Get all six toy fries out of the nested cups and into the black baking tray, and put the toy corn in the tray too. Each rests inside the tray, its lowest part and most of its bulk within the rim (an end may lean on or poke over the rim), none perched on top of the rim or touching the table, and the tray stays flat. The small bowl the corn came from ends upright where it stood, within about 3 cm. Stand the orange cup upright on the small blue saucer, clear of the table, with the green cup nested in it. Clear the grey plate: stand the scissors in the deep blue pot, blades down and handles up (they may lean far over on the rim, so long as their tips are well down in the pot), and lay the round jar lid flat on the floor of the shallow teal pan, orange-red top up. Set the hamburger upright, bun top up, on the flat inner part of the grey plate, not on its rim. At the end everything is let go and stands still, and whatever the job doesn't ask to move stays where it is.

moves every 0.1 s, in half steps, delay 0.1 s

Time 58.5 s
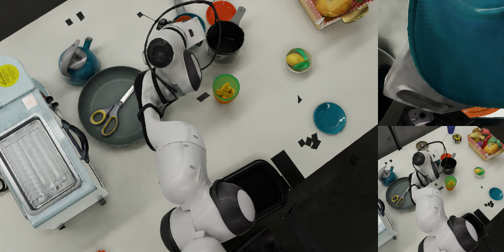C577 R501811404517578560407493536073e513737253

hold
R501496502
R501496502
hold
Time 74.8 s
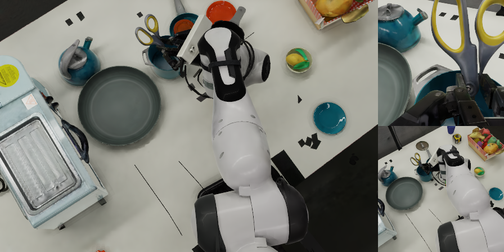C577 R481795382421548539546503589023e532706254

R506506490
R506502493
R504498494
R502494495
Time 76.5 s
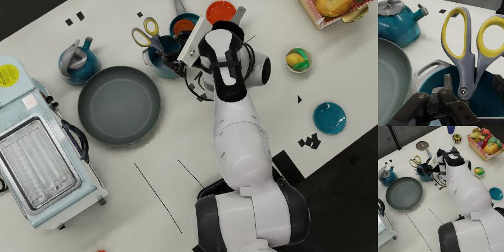C577 R482796381422548540546501589053e532705253

R501500502500500500530
R500500500500500500522
R500500500500500500513
R500500500500500500505
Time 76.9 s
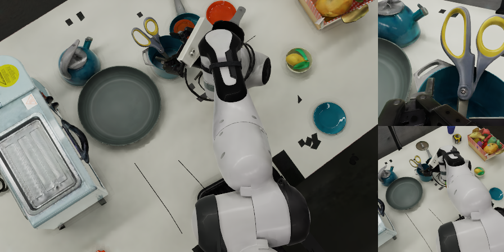C577 R482796381422548540546501589085e532705253

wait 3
R513484494
R525468488
R549442472501500497500
R566422457503498496500
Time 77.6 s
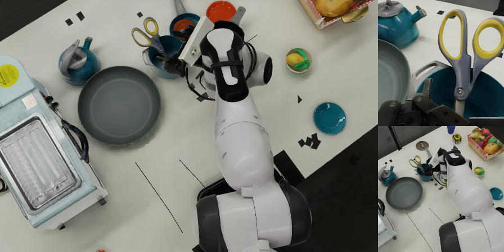C577 R484794382422548541547500588087e533703252

R576428442524482480500
R578440427542468462500
R572466419557454448500
R566484415564446439500
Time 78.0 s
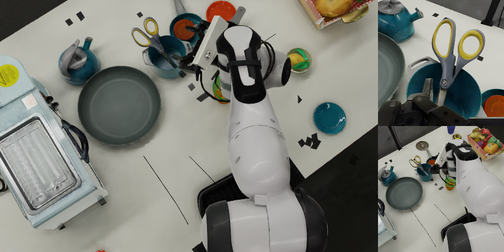C577 R495783378425549544540482590087e536692248

R561494418567440435500
R562500422569440432500
R565498427568438430500
R566498429568436430500
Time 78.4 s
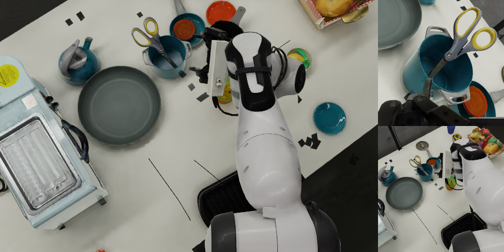C577 R504781370430556543504442582087e537683242

R567494431568432428500
R567492431566432429500
R568492432564430430500
R568492432561428429500
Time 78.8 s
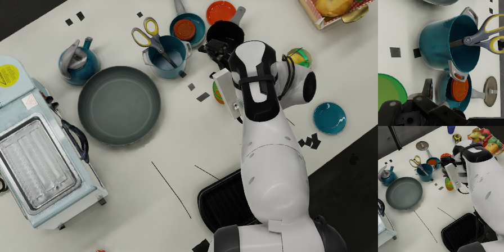C577 R514780362437564543458425550087e538676236

R568492434560424430500
R568492434559424428500
R567490437557422429500
R567490437554420428500
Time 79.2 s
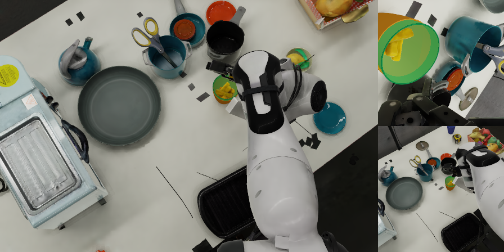C577 R523779355445571544423437505087e539670230

R566490440551420429500
R566488440547420431500
R559490447540428439500
R553490453534436446500
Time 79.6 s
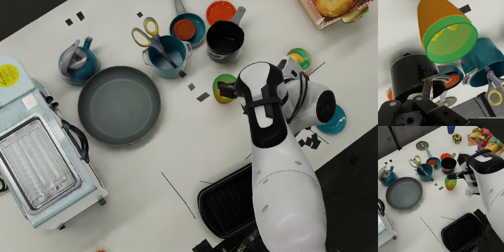C577 R532778348453577543414470459087e540665224

R544492461526448457500
R536494469520458464500
R525494479513472476500
R518496487507484483500
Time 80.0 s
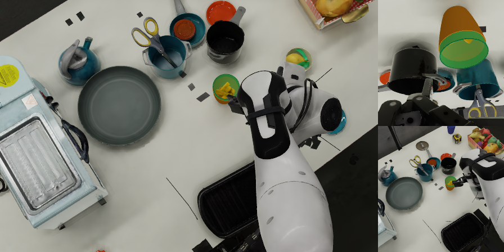C577 R537777343458580543423494436087e540662220

R514496493504490489500
R512498497503494492500
R510498498501494493500
R510498498501496493500
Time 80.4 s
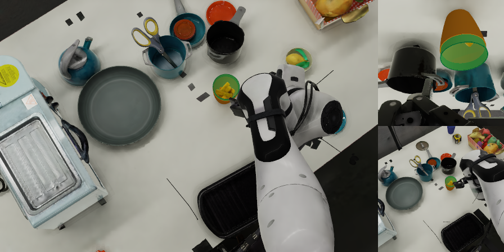C577 R538777342459580543426498433087e540662219

R508496498500496496500
R506496499
R504498498
hold
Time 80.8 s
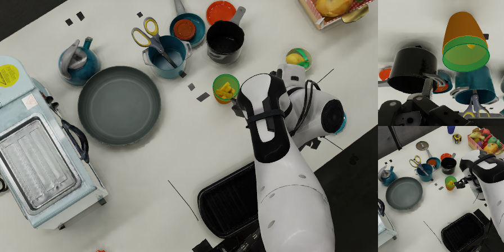C577 R539776342460581543427500432087e540661219

hold
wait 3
R492518502505500506500
R487538502512500512500
R481566507522502523500
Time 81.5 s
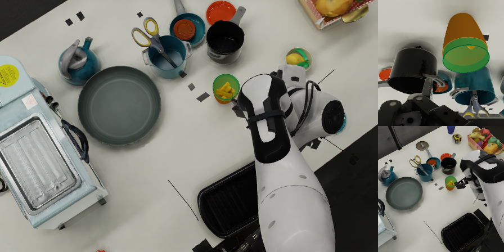C577 R539777341459580544427500432087e541662219

R480592514529502528500
R480598527525502526500
R480594538520502519500
R472578553513502514500
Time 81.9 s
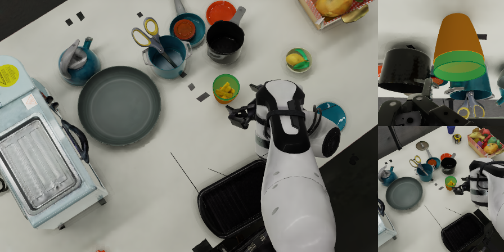C577 R536788340450569552427500431087e543665224

R462562569509502509500
R456554576507502506500
R457554578506504504500
R466550569504504503500
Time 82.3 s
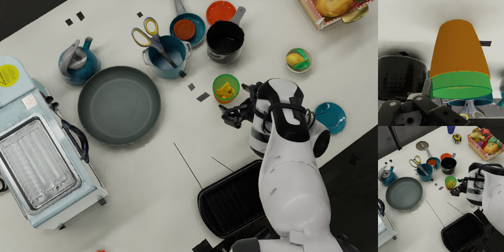C577 R531796344447566554428499430087e544671231

R474550561503506501500
R486538549502506499500
R492528539502506499500
R497520530502506499500
